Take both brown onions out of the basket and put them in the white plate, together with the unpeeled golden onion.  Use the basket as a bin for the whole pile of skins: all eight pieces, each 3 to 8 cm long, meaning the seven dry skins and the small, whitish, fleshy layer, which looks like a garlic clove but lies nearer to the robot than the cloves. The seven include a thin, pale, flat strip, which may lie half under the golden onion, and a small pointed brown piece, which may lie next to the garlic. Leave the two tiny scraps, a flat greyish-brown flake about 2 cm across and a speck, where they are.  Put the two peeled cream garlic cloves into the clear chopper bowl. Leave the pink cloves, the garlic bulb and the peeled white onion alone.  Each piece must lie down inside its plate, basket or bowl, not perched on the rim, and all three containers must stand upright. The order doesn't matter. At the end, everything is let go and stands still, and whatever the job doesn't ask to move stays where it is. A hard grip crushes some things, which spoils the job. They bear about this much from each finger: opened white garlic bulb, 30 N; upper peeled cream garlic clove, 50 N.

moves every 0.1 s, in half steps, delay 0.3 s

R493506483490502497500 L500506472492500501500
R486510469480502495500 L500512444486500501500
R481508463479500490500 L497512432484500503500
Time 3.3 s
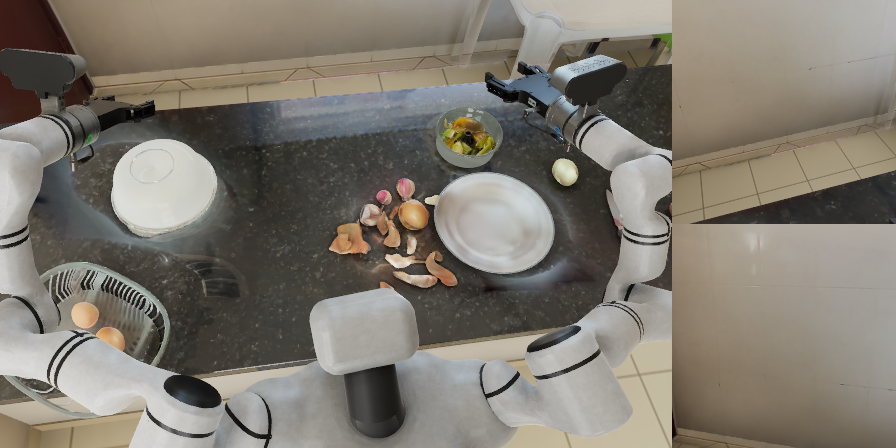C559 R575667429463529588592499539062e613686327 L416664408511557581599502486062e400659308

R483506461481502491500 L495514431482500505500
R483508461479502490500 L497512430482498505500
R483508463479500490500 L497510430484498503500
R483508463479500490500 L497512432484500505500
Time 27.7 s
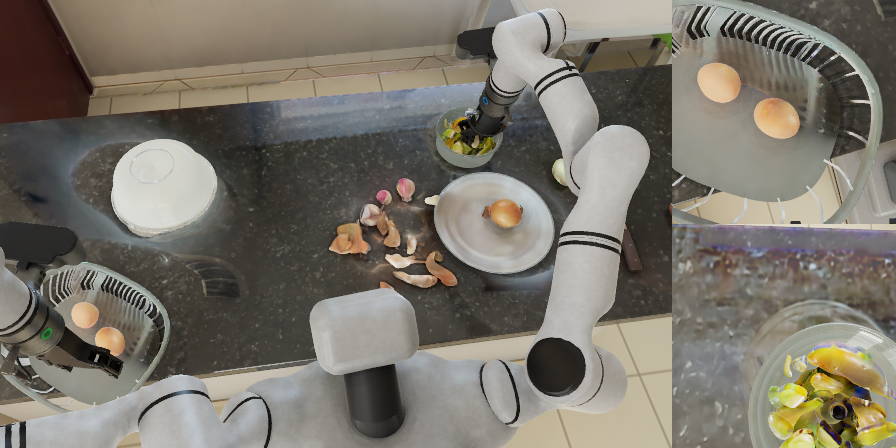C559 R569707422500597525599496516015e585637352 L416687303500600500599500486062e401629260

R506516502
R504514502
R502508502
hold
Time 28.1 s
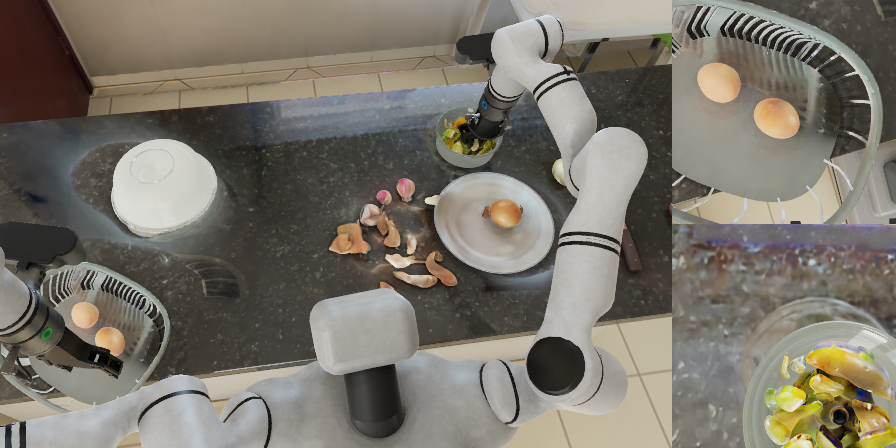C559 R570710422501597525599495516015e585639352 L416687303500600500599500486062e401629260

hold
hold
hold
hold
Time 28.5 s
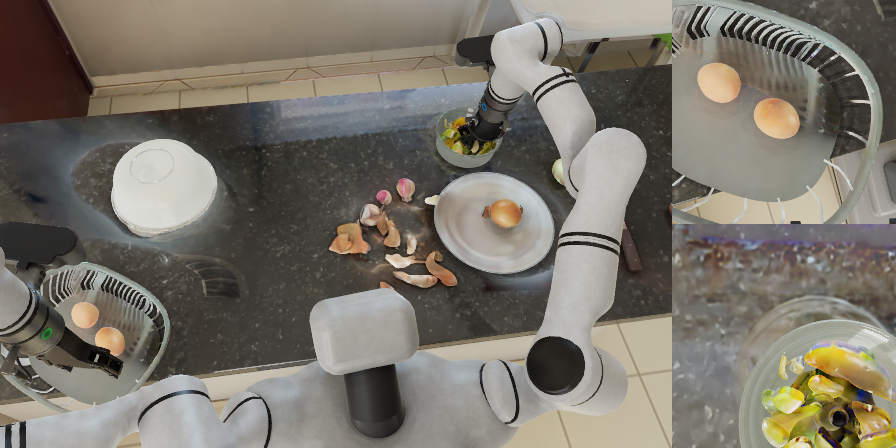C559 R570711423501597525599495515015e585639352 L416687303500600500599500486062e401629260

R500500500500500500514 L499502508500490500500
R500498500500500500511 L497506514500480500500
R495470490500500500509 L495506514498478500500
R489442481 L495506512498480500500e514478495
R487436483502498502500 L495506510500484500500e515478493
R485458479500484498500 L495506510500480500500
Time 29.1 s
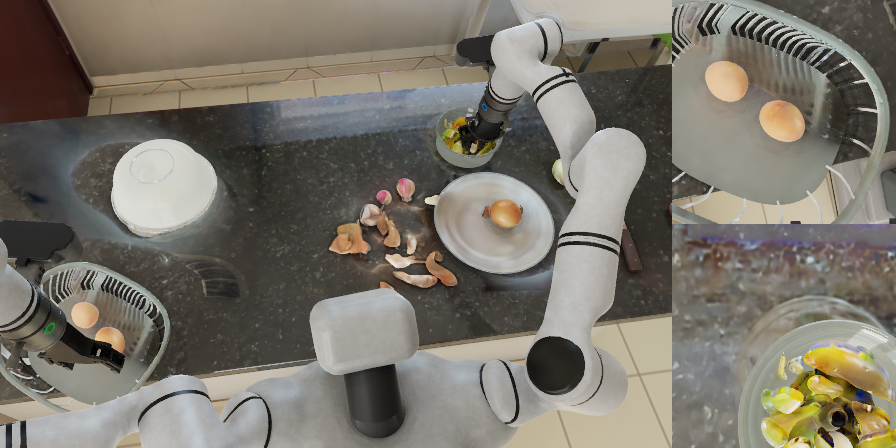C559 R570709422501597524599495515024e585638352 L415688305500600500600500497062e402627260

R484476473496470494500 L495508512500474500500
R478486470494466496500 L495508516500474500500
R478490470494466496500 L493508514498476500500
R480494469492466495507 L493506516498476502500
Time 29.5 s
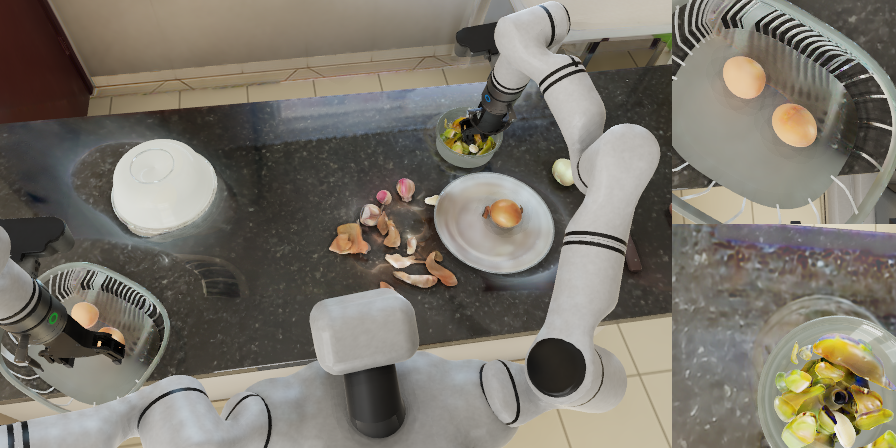C559 R568701417501597523596493527024e586634350 L415689307500600501599500512062e404624259

R478496466492466495507 L493508516500474502500
R476498468492468495500 L495508516500474500500
R476498468492466495500 L495508514500474500500
R478498468492466495500 L495508516500476500500
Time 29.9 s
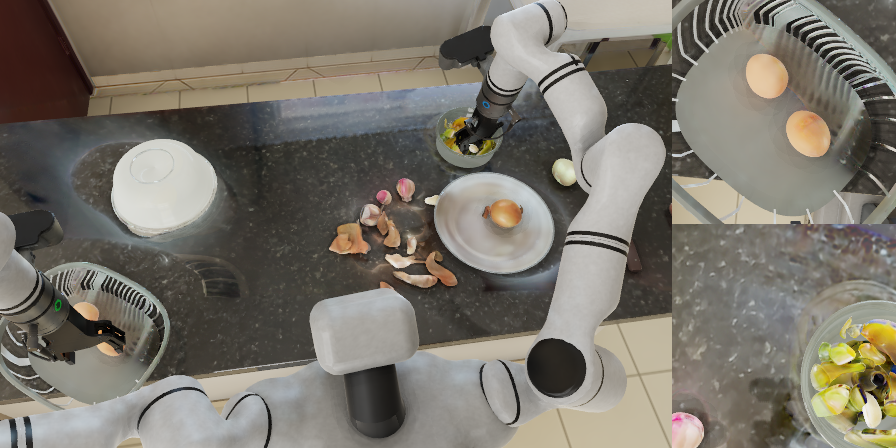C559 R563700410499598517585492552030e586633350 L413691311500600500595500532062e405621261

R476498466492466495500 L495508516498476500500
R476500466490468497500 L495508516498474500500
R474500466490466497500 L493506516500474500500
R478500470490470497500 L495506514500478500500
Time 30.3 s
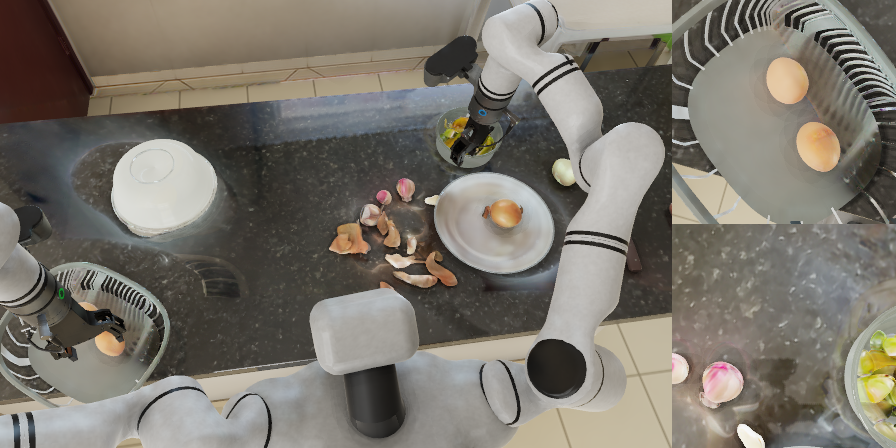C559 R560700405499599513571492570031e585632350 L412692313500600500589500547062e407619262

R480498475492474497500 L495506512500482500500
R483498479494480500500 L497506510500484500500
R489498487496488500500 L498504504500490500500
R491500489496492500500
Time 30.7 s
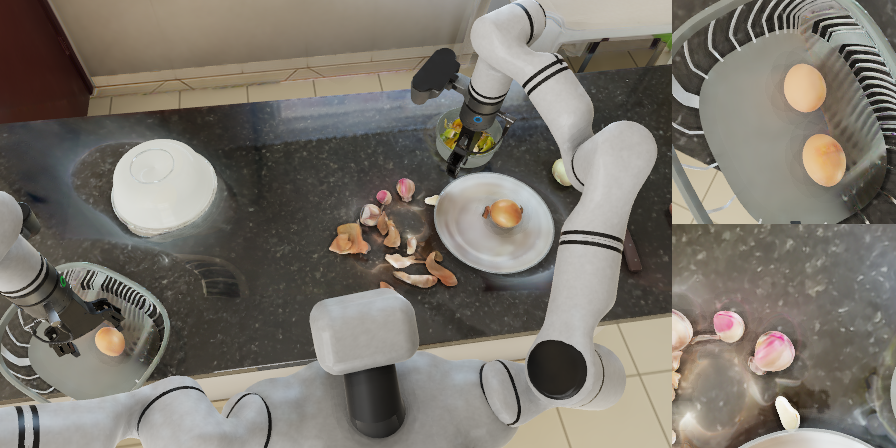C559 R556700399500600506554495584031e583632350 L411693316500600500580500560062e408617264

R491500487496488500500
R491500485496486500500
R489498485494486500500
R487498485494486500500
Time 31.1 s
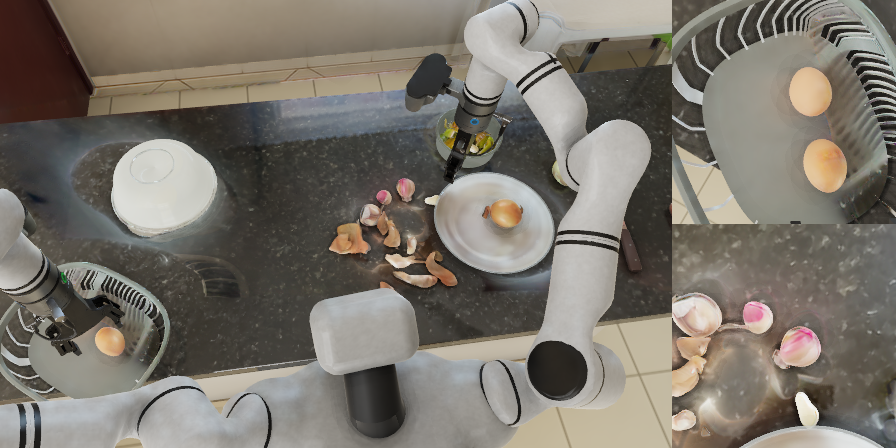C559 R555700396500600503547498588031e581632351 L411694317500600500577500563062e408616264

R493500491498494500500
R496500496
hold
hold
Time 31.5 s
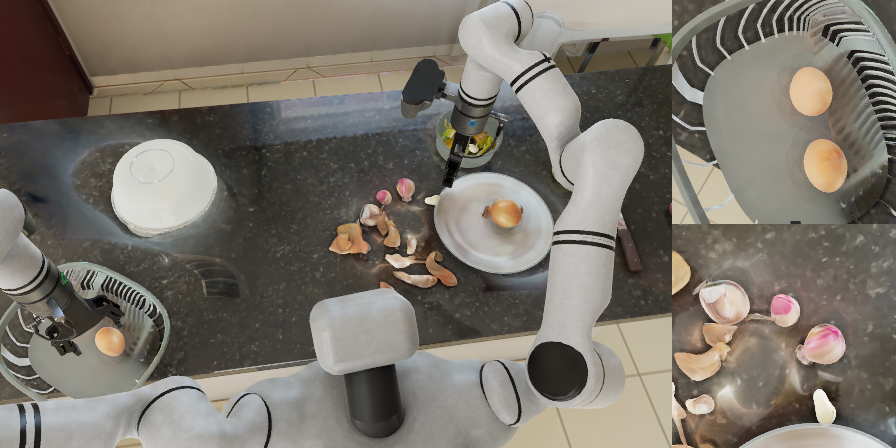C559 R553700394500600500540500592031e580632351 L411694317500600500577500563062e408616264

hold
L493518512500498500500
L485538521500494500500
R483520507 L482546523500494502500
R469542516 L485548521498494502500
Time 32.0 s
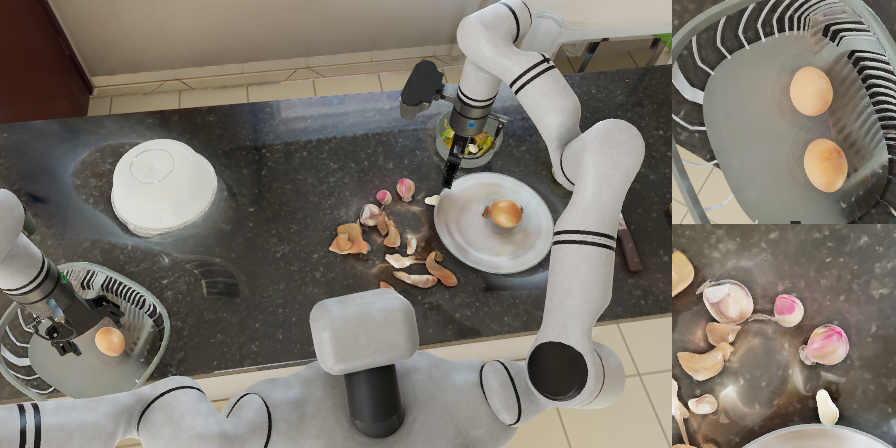C559 R553700394500600500540500592031e579633351 L411695318500600500577499564062e409615265

R469560514498498500500 L491552515498496500500
R475566508 L491554509498496500500
R488570503 L498556502
R496572500 L500556498
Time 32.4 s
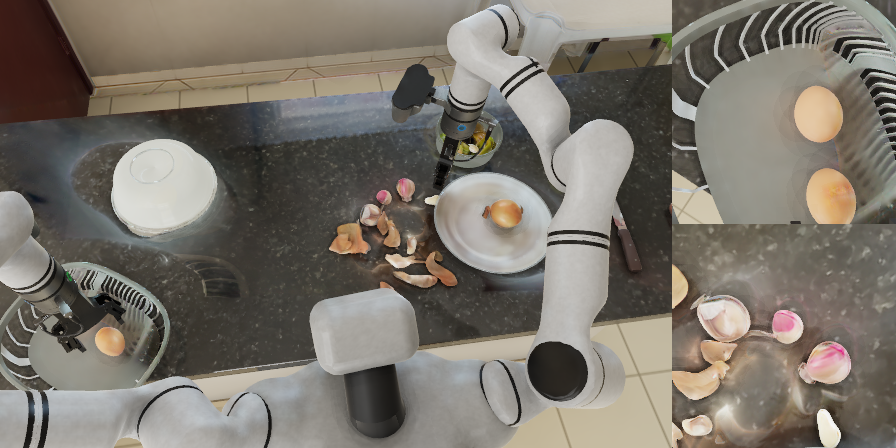C559 R547708397499600500539500592031e578637353 L407707322500600500573500568062e411611270

R504552498 L502542496
R504532496 L500526498
R502518498 L500516500
R502516500 L502512498
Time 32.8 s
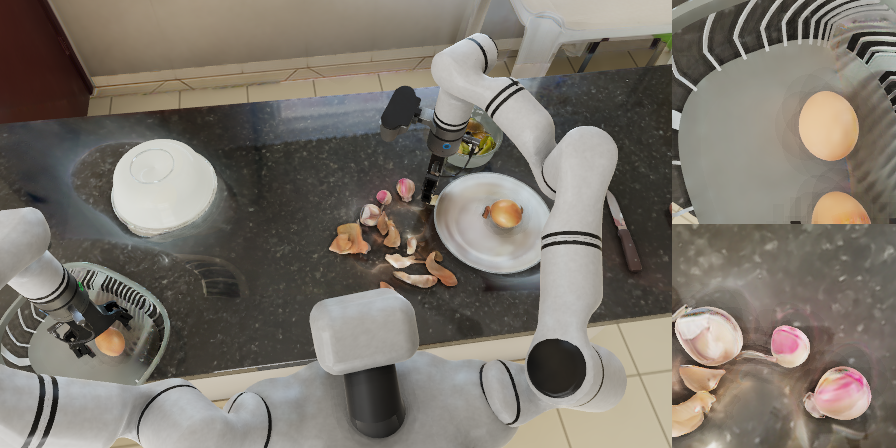C559 R546719397499600500539500592031e578642354 L407715322500600500573500569062e413609274

R502510500500498498491 L502506498500500500487
R500506498500498498491 L502502498500500500487
R500504498500500498472 L500500500500500500460
R502504500500500500477 L500498500500500500460
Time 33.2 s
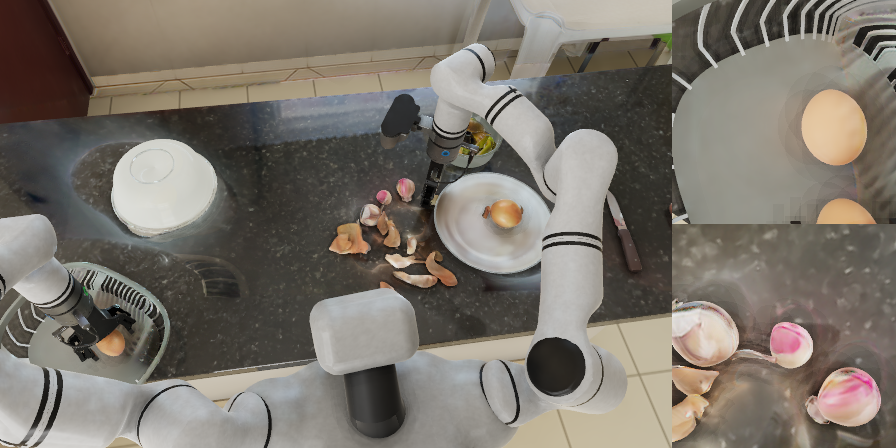C559 R547721397499600500539500592028e579643355 L407718322500600500573500569058e414608276

R502504500500500500489 L500498500500500500460
R502502500500500500491 L500498502500500500460
R494500502500500498491 L500500502500500500460
R488498501500500500491
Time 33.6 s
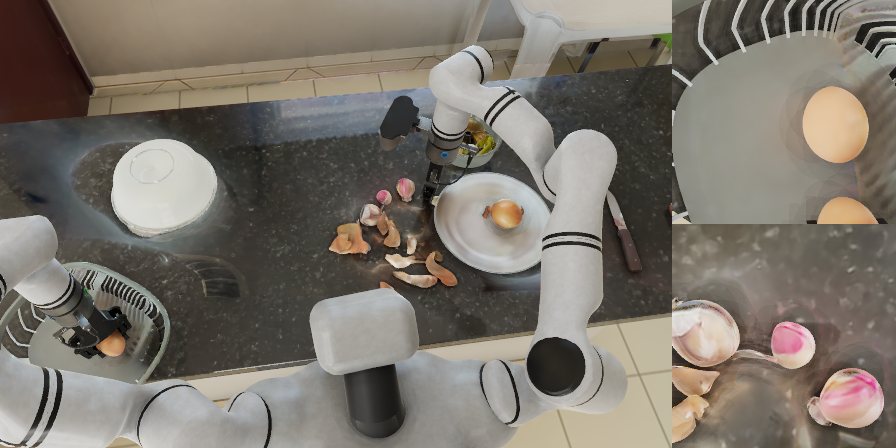C559 R546722397499600500539500592010e578644355 L407718322500600499573500569040e414608276

R480494501 L500484500
R476490502 L500470500
R480484501 L500446506
R488478499 L500432504
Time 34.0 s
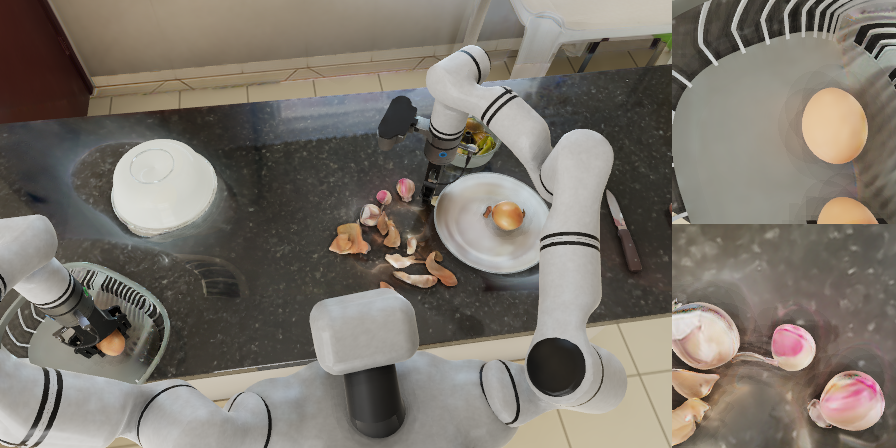C559 R545722397500600500539500592010e577643355 L407717322500600499572501569040e413608275

R492478499 L500432506
R494482502 L502452504
R496472500 L502478504
R496464500 L500494502
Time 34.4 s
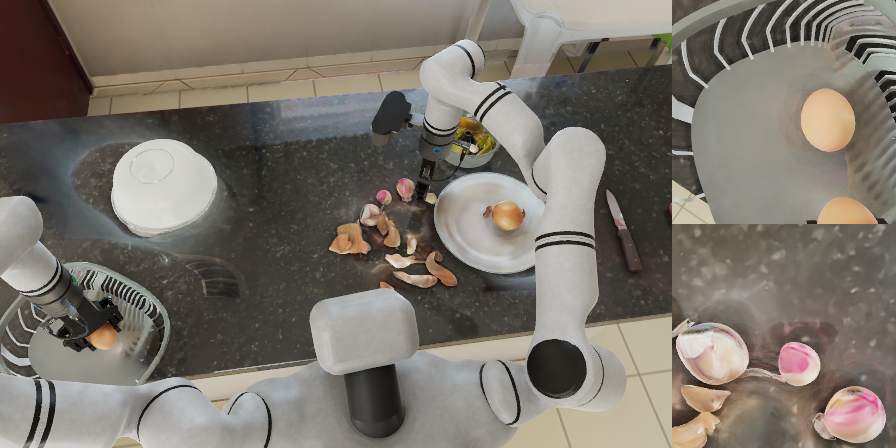C559 R543718397500600500539500592010e574642355 L407705322500600499572501569040e412610272

R494462502
R496470502
R496476500
R496478500
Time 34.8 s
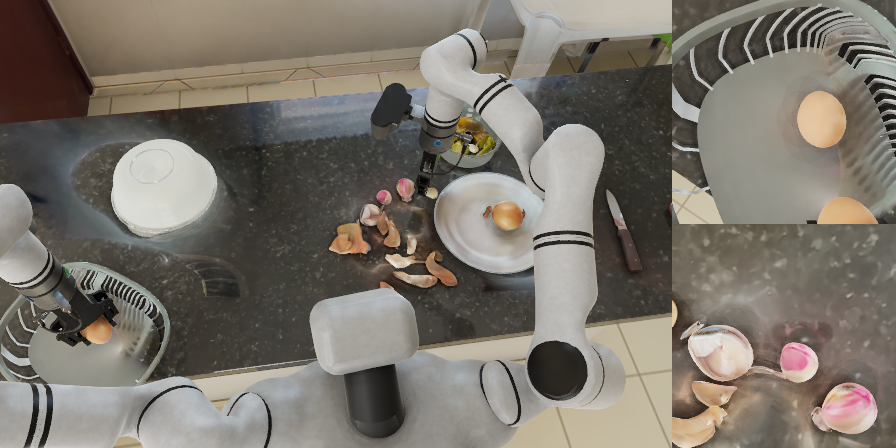C559 R543713397500600500539500592010e573640354 L407702322500600499572500569040e412611271

R496480500
R496480500
R496480500
R496484502
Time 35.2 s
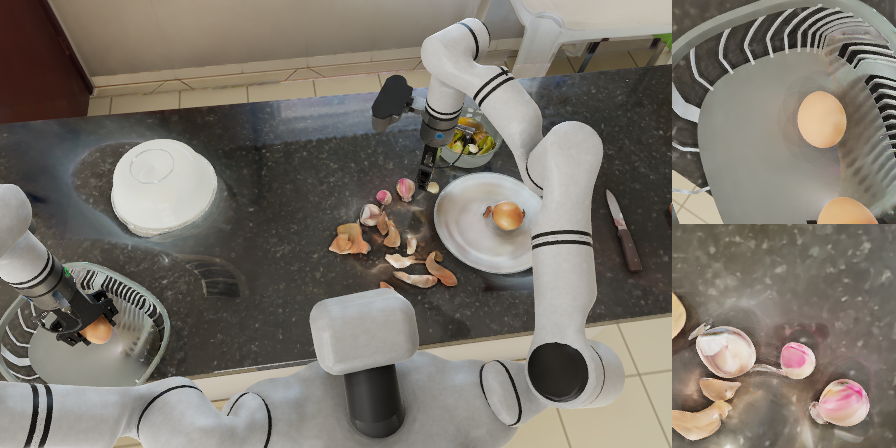C559 R543709397500600500539500592010e571638354 L407702322500600499572500569040e411611270

R498490502
R498496500
hold
hold
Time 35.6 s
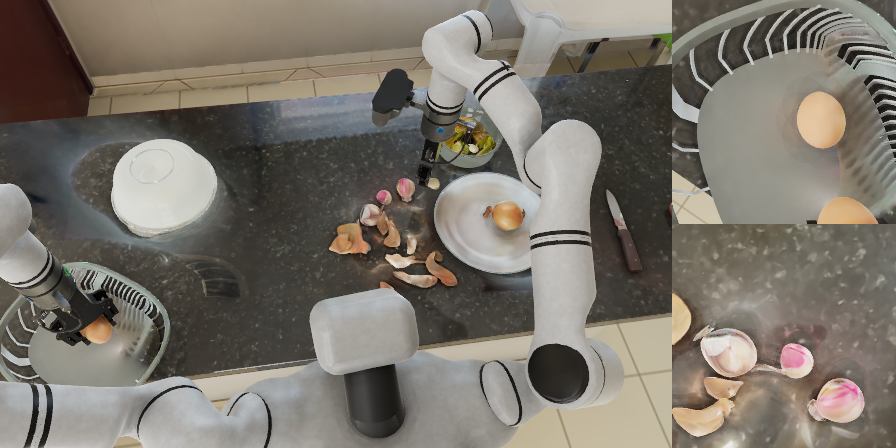C559 R542707397500600500539500592010e570636354 L407702322500600499572500569040e411611270

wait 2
R511484519506500500491
R525472538512500501491
R538476553516502501491
R540488557516502499491
R542498557516502499491
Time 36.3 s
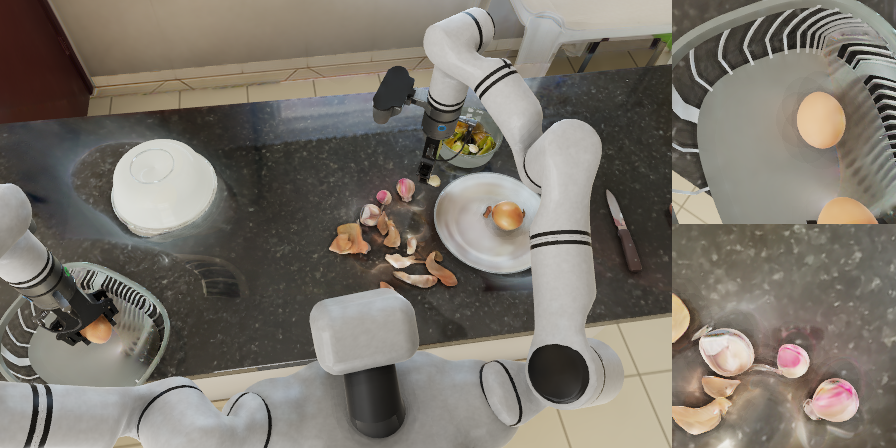C559 R544704400499600504538497592010e570636353 L407702322500600499572500569040e411611270

R542500557518502501491
R544500555518502501491
R544500555520502501491
R526500534512500501491
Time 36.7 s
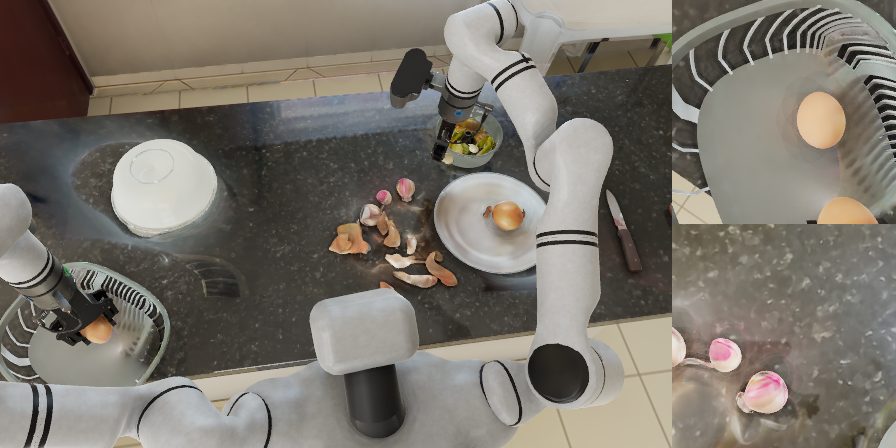C559 R553703413499598517539484591010e575635353 L407702322500600499572500569040e411611270

R526504530510500501491
R524506534510500501491
R528506534510502501491
R517504519506502500491
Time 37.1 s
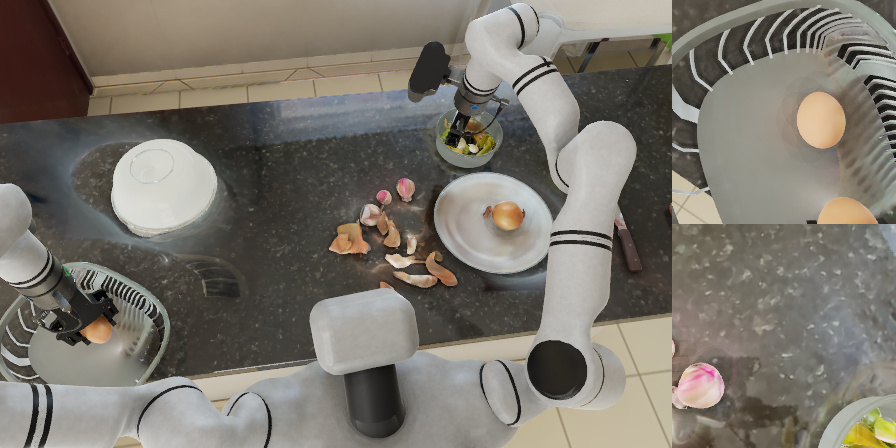C559 R558703421498596527538476589010e581636352 L407702322500600499572500569040e411611270

R511512511
R507518509
R507520509
R506518506
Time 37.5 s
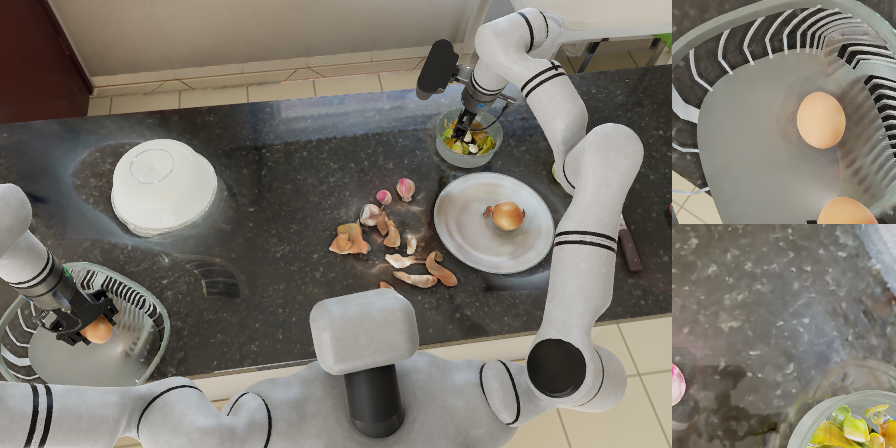C559 R561704425498595530539473588010e582637352 L407702322500600499572500569040e411611270

R506516506
R506516506
R508516507
R506514504
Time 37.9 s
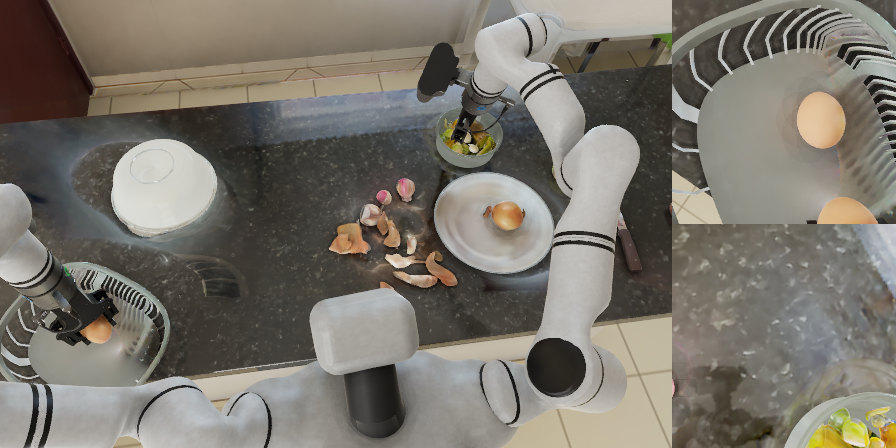C559 R561707426498595530539473588010e582638353 L407702322500600499572500569040e411611270

R506508502
R504502500
hold
hold
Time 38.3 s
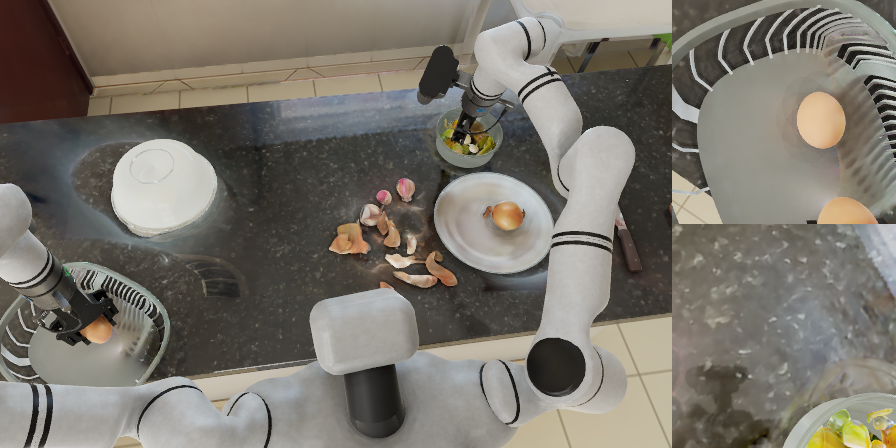C559 R562709427498595530539473588010e582640353 L407702322500600499572500569040e412610271

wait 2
R502502500500500500514 L525486510502506500490
R502500500500500500511 L551472520502514498490
R500498500500500500509 L561468522502516496490
R502472494500502500500 L561480520502518496490
R505444488500506502500 L564492525502522494490
R505432490500508502500 L566498525502522494490
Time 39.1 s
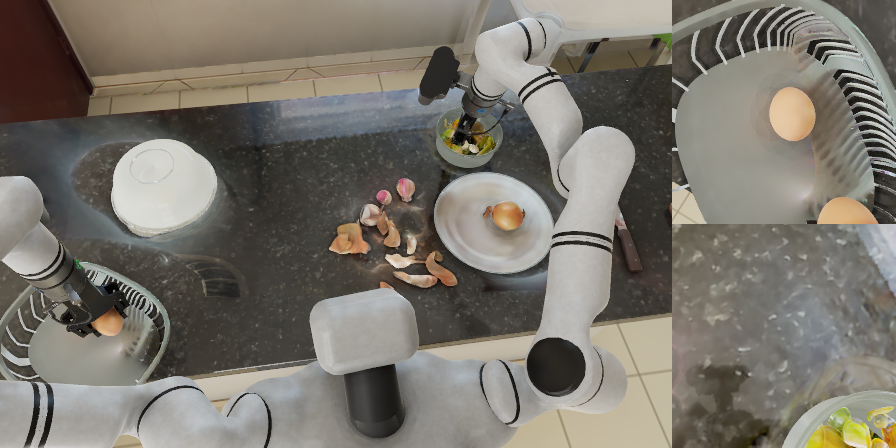C559 R562709427499595530539473588020e582639353 L415698326502600501577498564040e412610272

R511444485500512504500 L566500525504522496490
R518456477500516504500 L569500523504522496490
R524464474498518504500 L567500523502522494490
R528476472498518504500 L566502525504522496490
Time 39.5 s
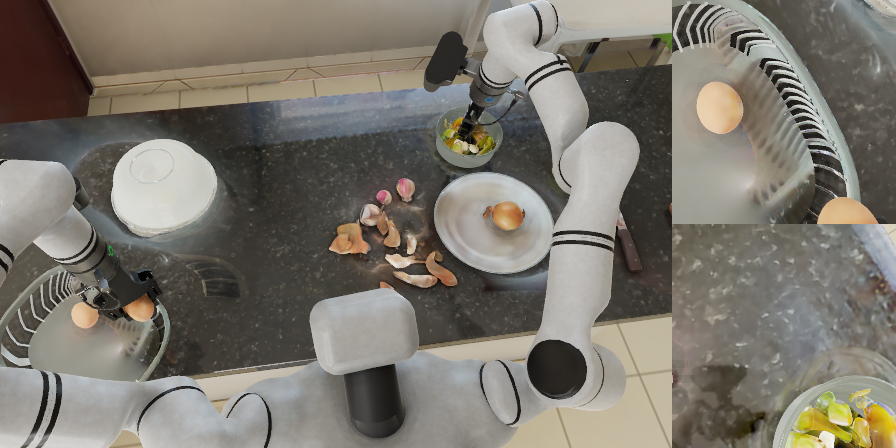C559 R564699424499596529545474586020e582635351 L428697331506600503585493552040e415607276

R528482470498516506500 L568502525504522496490
R532488468498516504500 L569502523504522496490
R536490470498518504500 L565502523504522496490
R534492468496516504500 L567504523504522496490
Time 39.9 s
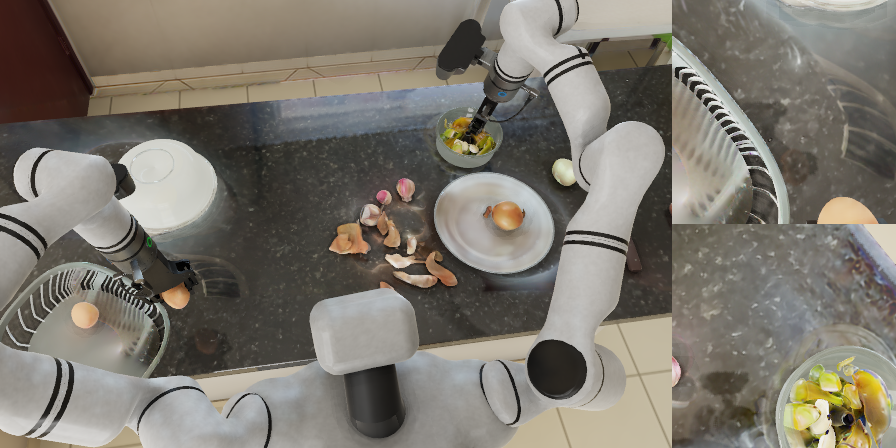C559 R569693419500596528556477580020e587631349 L442696336510599506592488537040e419604281

R536494468496516504500 L567504523504520496490
R534494468498516504500 L565504521504520496490
R534494466498518504500 L567504521504522496490
R536494468496516504500 L565504523504520496490
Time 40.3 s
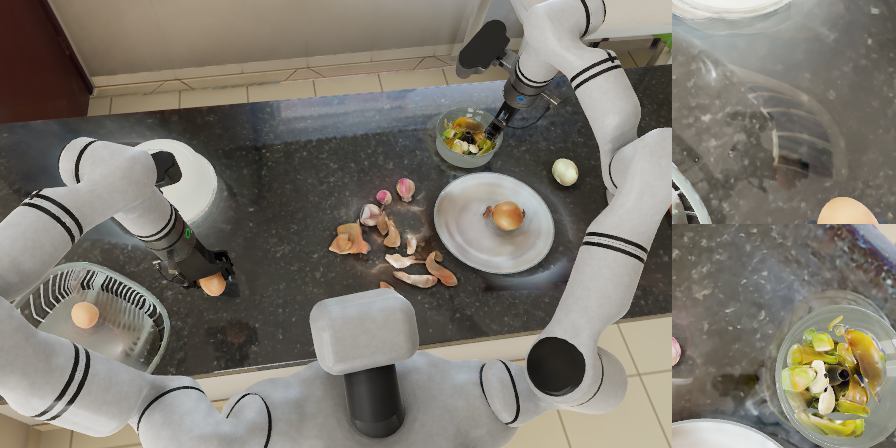C559 R576692412501597525566480573020e594629345 L455696341515599508596484522040e424601286

R534494468496516504500 L564504525506520496490
R534494468496518504500 L566504525506522496490
R534494468496516504500 L566502525506520496490e542490531
R534494468496518504500 L564504525506518498490e542492531
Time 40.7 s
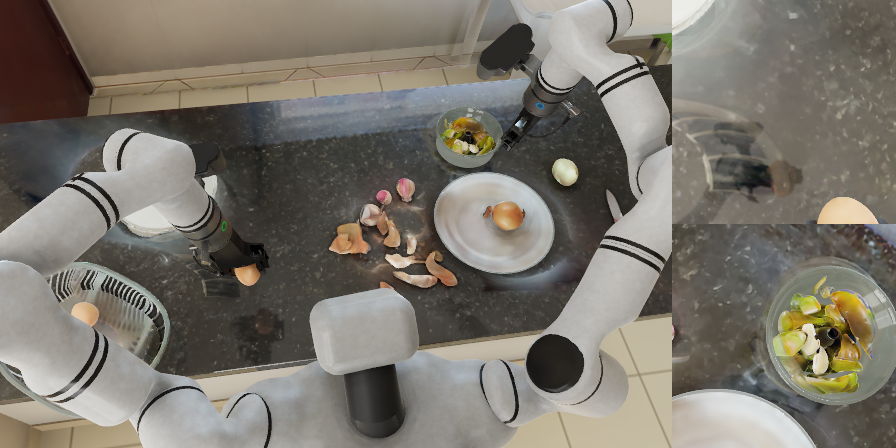C559 R584691405502597523576484563020e601628340 L470696347519598510598480504040e430599293

R534494466496518504500 L568502525506520498490
R532494468496516502500 L568502525506522496490
R534492468496516502500 L562506524506520496490
R532492466496518504500 L566506525508520497490
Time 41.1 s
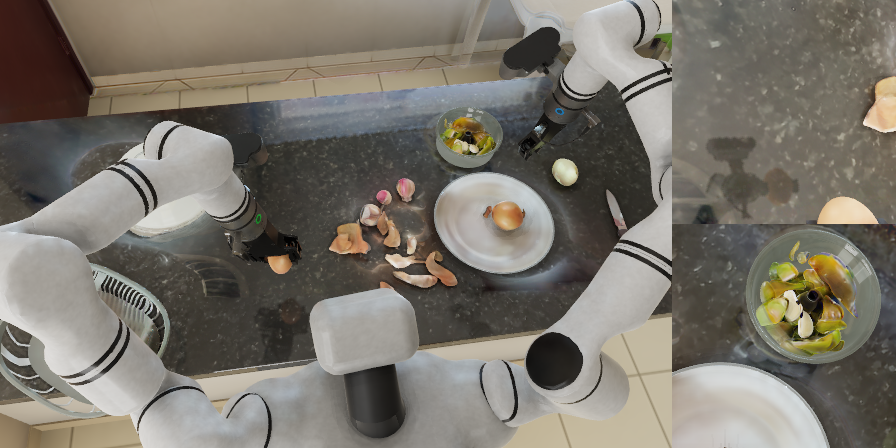C559 R590690400502598520583487555020e605626336 L483696351523597512597478490040e436598298

R534494468496518504500e521504481 L567504523508518499490
R534494468496516504500e519504483 L567504523508520499490
R536498466494518502500 L568504525508522499490
R534496466494518502500 L566504525506518496490
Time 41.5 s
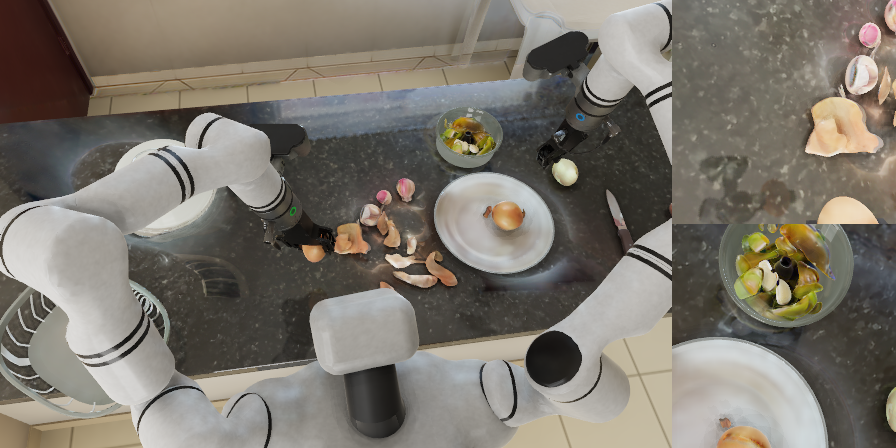C559 R597688393502599516589491544020e609625332 L497696357527595515594477473040e443599305

R532494468494516504500 L564506525508518497490
R534494466494518504500 L566506525508520499490
R532494468496518502500 L566504525508520499490
R532494468496516502500 L566506525508520499490
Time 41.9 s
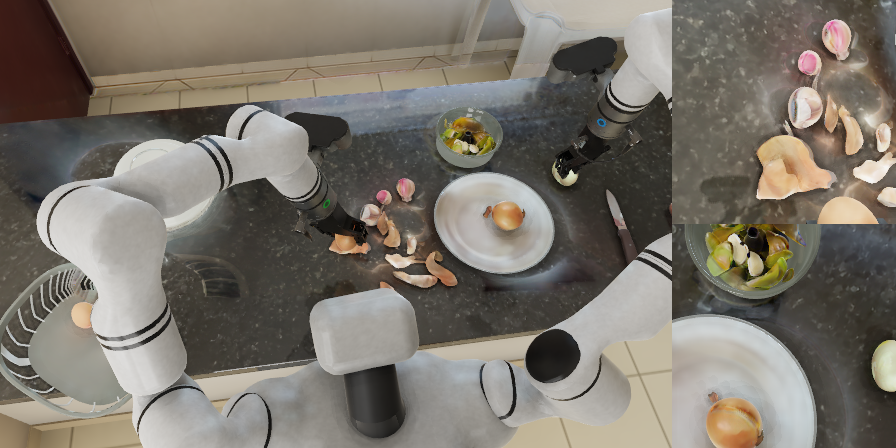C559 R603688387502599512594494534020e612625329 L509696362531594516589477460040e450600310

R534494466494516504500 L566506525510520499490
R534494468494518504500 L566506525510518499490
R534494468494518502500 L566506525510518499490
R534494466494518502500 L568506525510520499490
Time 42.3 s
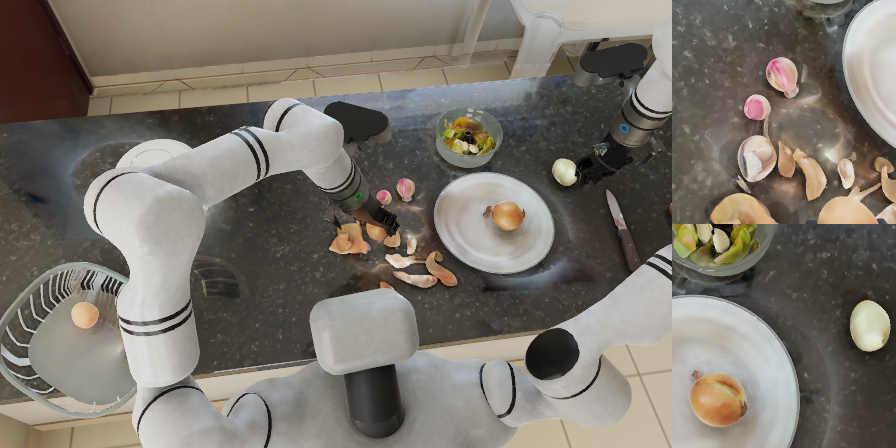C559 R611686380502600508598497522020e614624325 L524696368535592518580480444040e458604316

R532494468494518502500 L567506523510518499490
R532494468494518504500 L565508523510518499490
R534494466494518504500 L566506525510520499490
R534494466494518502500 L566506525510518499490
